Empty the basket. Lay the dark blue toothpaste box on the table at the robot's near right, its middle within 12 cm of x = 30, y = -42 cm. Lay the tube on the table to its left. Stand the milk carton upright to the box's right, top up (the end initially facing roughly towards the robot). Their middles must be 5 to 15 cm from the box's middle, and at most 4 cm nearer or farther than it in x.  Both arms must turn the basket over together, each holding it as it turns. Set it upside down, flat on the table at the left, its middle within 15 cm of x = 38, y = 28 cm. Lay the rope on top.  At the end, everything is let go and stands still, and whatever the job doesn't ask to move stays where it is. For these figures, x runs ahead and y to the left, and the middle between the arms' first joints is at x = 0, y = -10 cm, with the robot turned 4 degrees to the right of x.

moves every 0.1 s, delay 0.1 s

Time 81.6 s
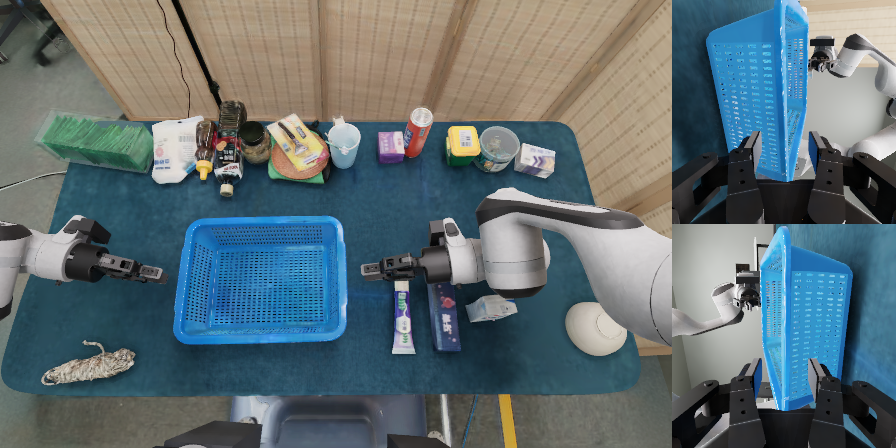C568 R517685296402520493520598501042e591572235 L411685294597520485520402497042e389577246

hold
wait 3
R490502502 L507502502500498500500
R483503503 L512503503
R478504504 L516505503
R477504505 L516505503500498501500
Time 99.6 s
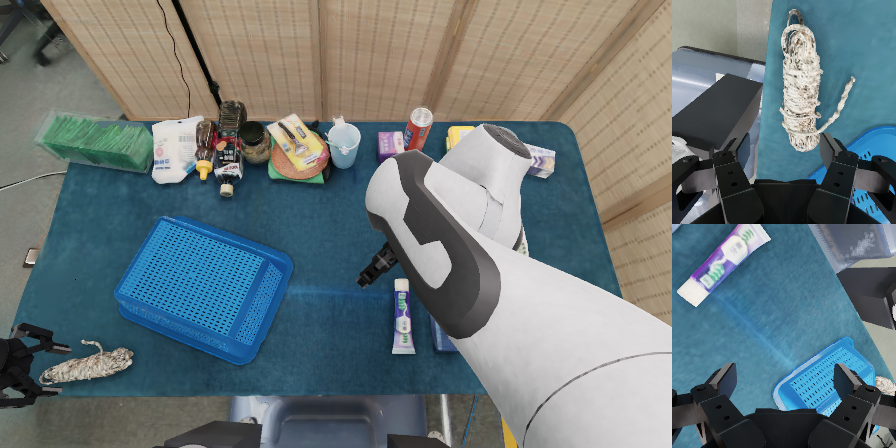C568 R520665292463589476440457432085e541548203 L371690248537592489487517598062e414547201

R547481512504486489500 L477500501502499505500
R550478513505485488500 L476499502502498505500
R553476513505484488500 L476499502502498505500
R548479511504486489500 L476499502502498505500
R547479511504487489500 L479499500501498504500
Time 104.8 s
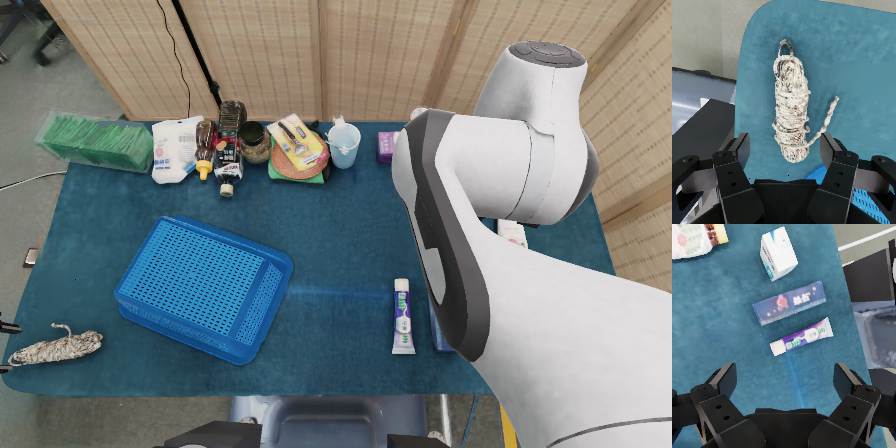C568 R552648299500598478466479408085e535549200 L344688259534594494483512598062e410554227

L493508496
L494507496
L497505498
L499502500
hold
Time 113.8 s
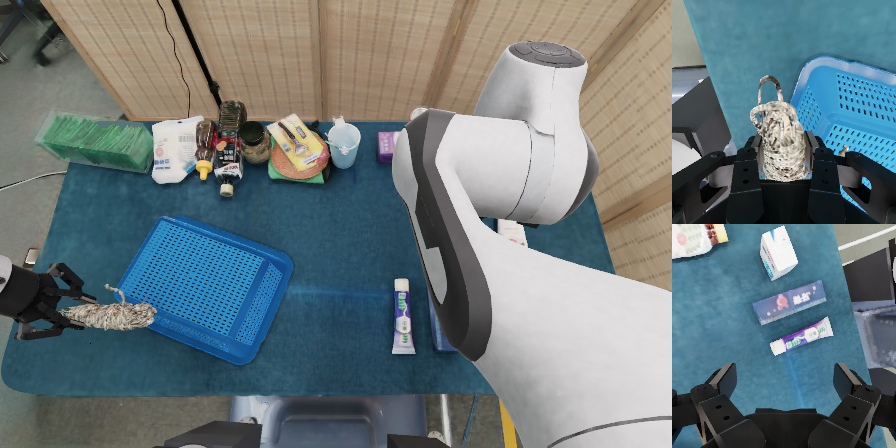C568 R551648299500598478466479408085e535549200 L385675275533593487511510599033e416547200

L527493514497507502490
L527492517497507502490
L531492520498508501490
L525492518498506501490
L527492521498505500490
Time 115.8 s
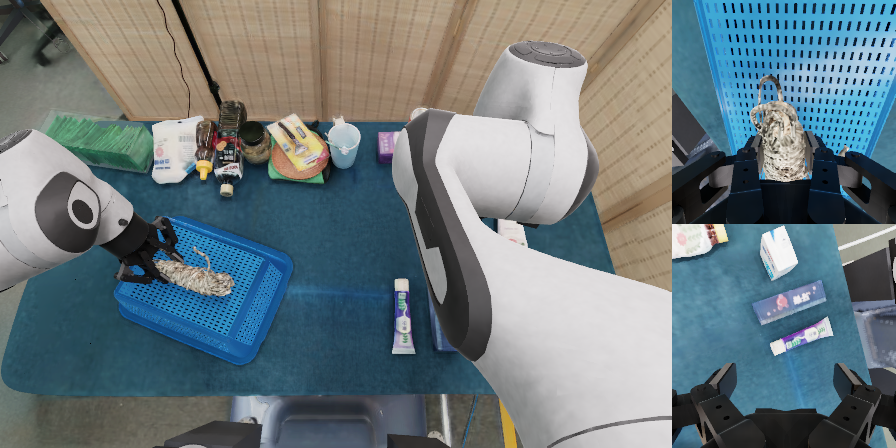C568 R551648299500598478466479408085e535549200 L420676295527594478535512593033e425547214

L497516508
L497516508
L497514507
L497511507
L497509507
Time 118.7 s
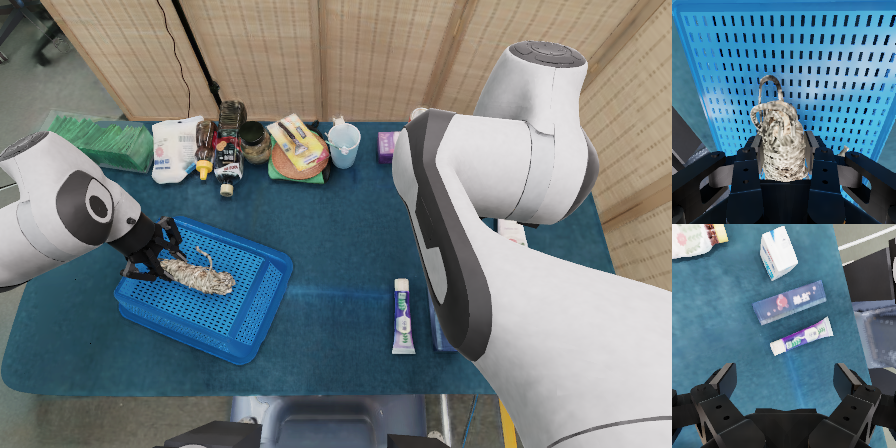C568 R551648299500598478466479408085e535549200 L419682298526594476536514592033e427549221

L501499499500500500525
L501499499500500500525
L500499499500500500514
hold
hold
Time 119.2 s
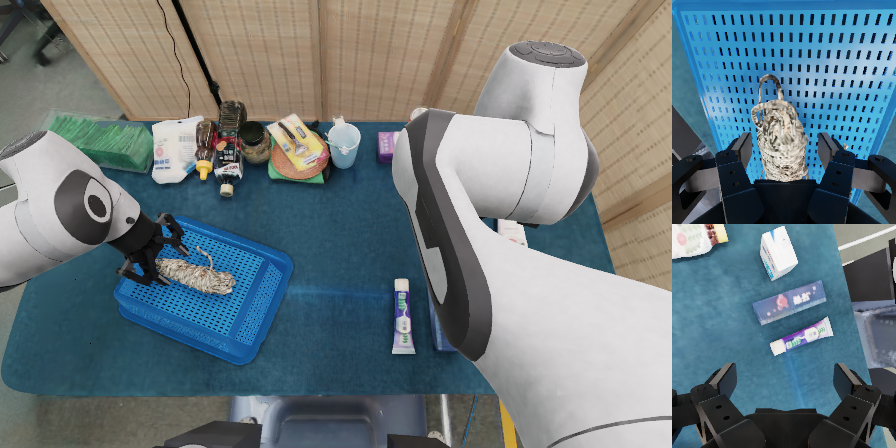C568 R551648299500598478466479408085e535549200 L420681298526594476536513592058e427549220

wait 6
L500490499
L500479500
L496461501
L489447503
L475441506
L464443508
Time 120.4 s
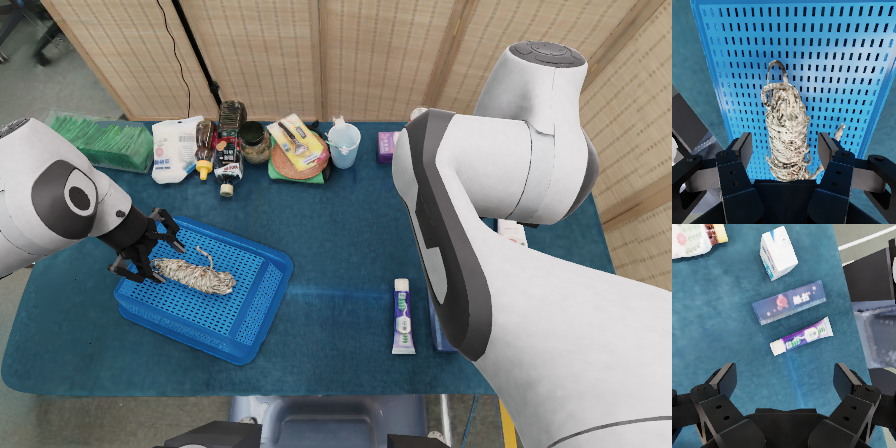C568 R551648299500597478466479408085e535549200 L420672297528593476536513592058e425548215

L460454507
L461466507500500503500
L473482505499501503500
L484493504499502503500
L492500503498503503500
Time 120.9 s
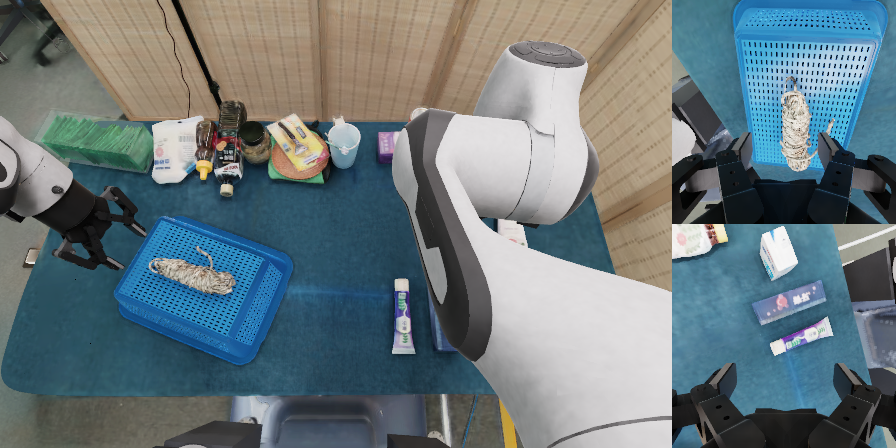C568 R551648299500597478466479408085e535549200 L409656299529593478534511594058e421547208

L494502502498503503500
L494502502498503503500
L493502503499503503500
L494502504499503503500
L496502504499502502500
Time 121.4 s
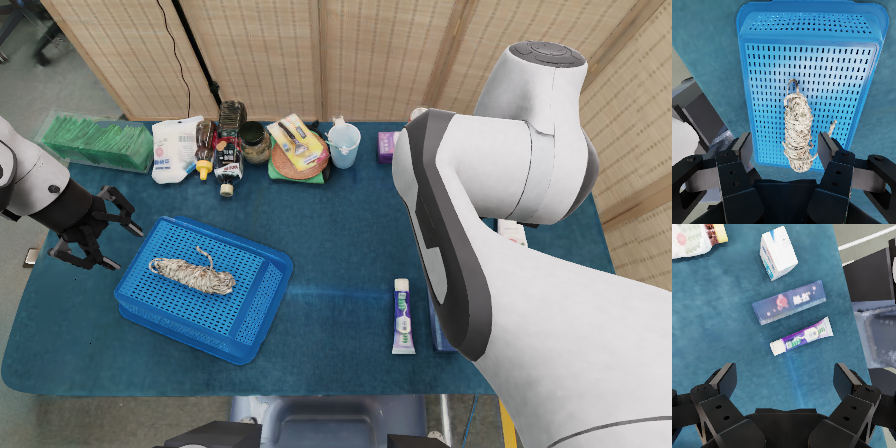C568 R551648299500597478466479408085e535549200 L408656299528593478535512593058e421547208

L498503504
L499503503
L499503502
hold
hold
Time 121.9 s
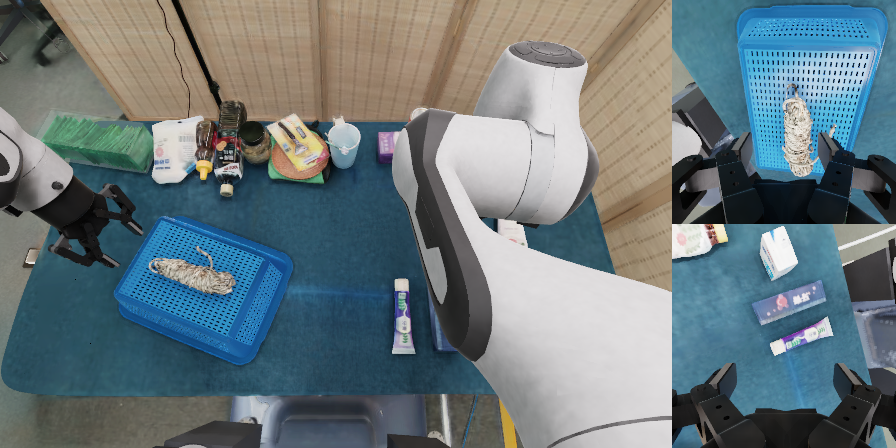C568 R551648299500597478466479408085e535549200 L407656300526594476536514592058e422547210

hold
L501498499
L501498499
L502498499
L502498499
L502499499
L502499499
L502499499
L502499499
L502499499
L502499499
L501499499
L501499499
L501499499
L501499499
L501500498
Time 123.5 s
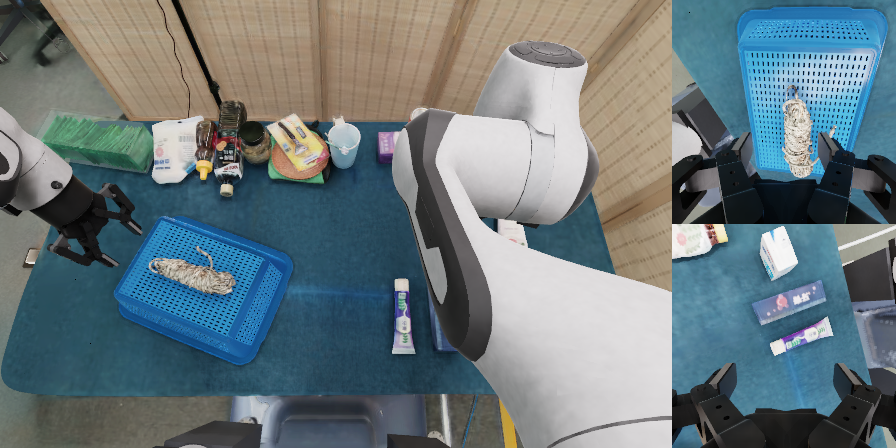C568 R551648299500597478466479408085e535549200 L407656300526594476536514592058e422547210

L501500498
L501501498
hold
hold
hold
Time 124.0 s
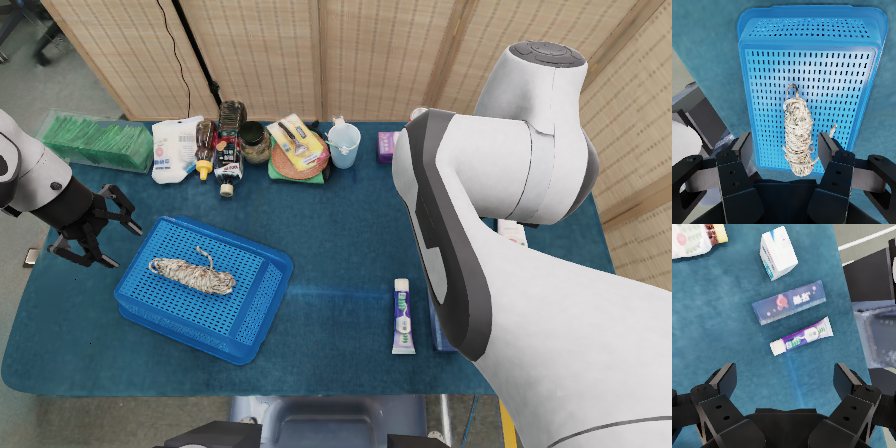C568 R551648299500597478466479408085e535549200 L407656300526593476536514592058e422547210

hold
hold
hold
hold
hold
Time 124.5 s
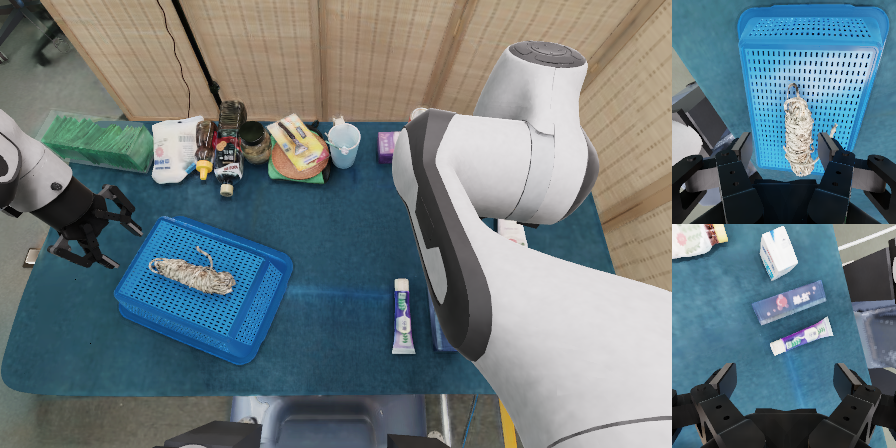C568 R551648299500597478466479408085e535549200 L407656300526593476536514592058e422547210

done
